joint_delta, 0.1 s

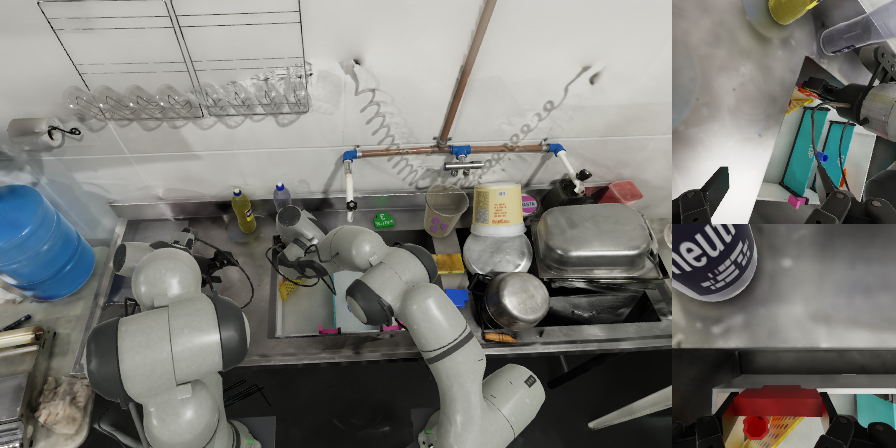R joints 34 59 1 -79 -16 149 46, 644 120 -37, 25 -1 -97, 0 -100 1, 73. L joints 85 -15 -71 -148 -71 128 43, 461 313 164, 31 -51 -80, 32 -74 60, 80. Camera -122 16 1250, 56 -3 -83, -5 -100 0

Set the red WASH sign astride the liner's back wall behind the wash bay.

R501506498504500504503460 L500500500500500500500501
